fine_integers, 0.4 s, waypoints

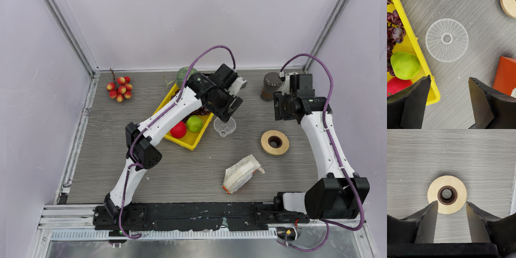R 322 -324 210, 61 -9 -79, 4 -99 14, 43. L 331 -89 206, 33 -39 -86, -71 -70 4, 53. Camera -170 -1 952, 50 2 -86, 0 -100 -3
32235,-32359,21007,28587,1239,9695,4272,33123,-8910,20643,25992,-10752,6960,5258

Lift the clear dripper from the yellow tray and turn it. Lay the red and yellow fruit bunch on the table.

33814,-19485,16544,27096,9178,8185,4174,44661,317,18460,26685,-8754,7822,4762
